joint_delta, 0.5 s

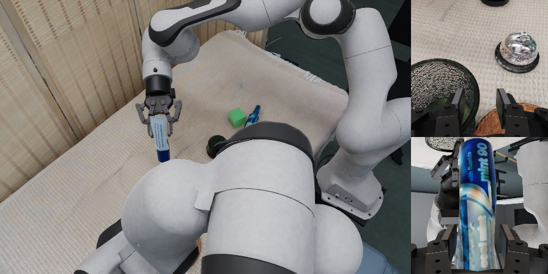R joints -26 51 58 -94 26 96 21, 459 127 270, -70 64 -31, -68 -73 3, 40. L joints 9 -2 19 -160 -62 125 108, 334 270 104, 22 -71 -67, -95 -30 0, 31. Camera 24 422 986, 38 -42 -83, -74 -67 1

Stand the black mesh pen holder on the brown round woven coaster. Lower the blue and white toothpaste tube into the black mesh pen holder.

R506514496525493486490460 L490513500511492498503499
